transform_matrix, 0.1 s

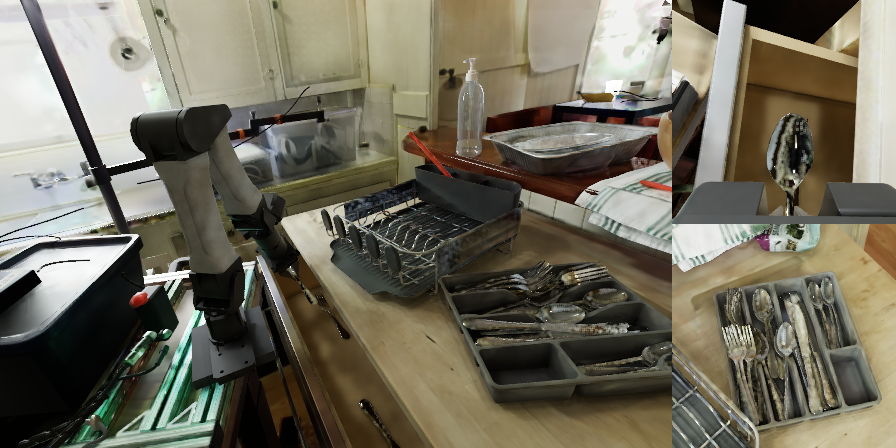R 180 204 -48, 27 46 -85, 93 9 34, 8. Camera 51 -532 444, 30 85 -43, 92 -38 -11
matrix: -0.237 0.935 0.265 0.180 0.884 0.094 0.459 0.204 0.404 0.343 -0.848 -0.048; gripper: 0.008

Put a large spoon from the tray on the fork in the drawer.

matrix: -0.265 0.935 0.234 0.178 0.871 0.128 0.475 0.208 0.414 0.329 -0.848 -0.052; gripper: 0.000
